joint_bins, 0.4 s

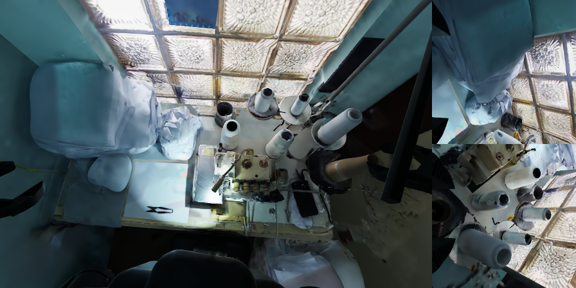R joints 50 -75 -86 -122 -43 64 74, 373 -422 330, 46 49 -74, 74 -67 2, 62. L joints 53 51 114 -138 80 82 -43, 265 433 349, 73 -34 -59, -41 -91 2, 94. Camera 194 -18 865, 32 2 -95, 8 -100 0

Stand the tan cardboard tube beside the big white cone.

131 139 146 121 122 114 109 168 128 128 128 128 128 128 128 255
